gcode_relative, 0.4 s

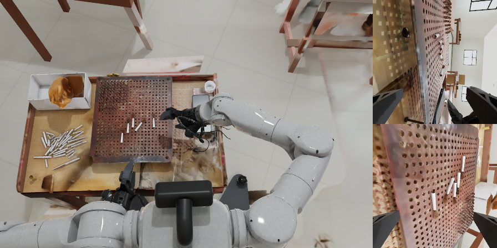R 424 53 126, 9 76 -65, 7 64 76, 89. L 241 198 93, 95 -19 -25, 25 -5 97, 89. Camera -49 -5 1299, 36 0 -93, -2 -100 0

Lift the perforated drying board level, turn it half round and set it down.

T1 G91 G1 X1.2 Y1.2 Z-11.9 A-0.4 B-0.1 C0.5 S89.8
T2 G91 G1 X3.7 Y-1.3 Z-2.3 A0.3 B0.6 C1.5 S89.4
